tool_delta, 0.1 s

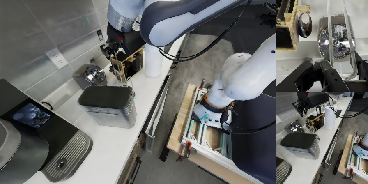R -150 227 438, -48 82 31, -54 0 -84, 34. Camera 539, -6 76 65, 100 8 0

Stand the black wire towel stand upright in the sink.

R497500496500500500466
